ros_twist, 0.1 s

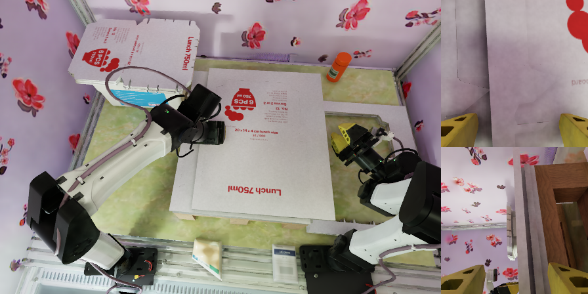R 336 -327 147, 82 57 -1, -2 2 -100, 46. L 339 53 153, 42 -20 -88, -15 -98 15, 60. Camera -6 10 803, 41 1 -91, -1 -100 -2

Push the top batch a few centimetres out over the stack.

right_twist: {linear: {x: 0.000, y: 0.000, z: 0.000}, angular: {x: 0.00, y: 0.00, z: 0.00}}
right_gripper: {position: 0.047}
left_twist: {linear: {x: -0.004, y: -0.001, z: -0.001}, angular: {x: 0.00, y: 0.00, z: 0.00}}
left_gripper: {position: 0.060}
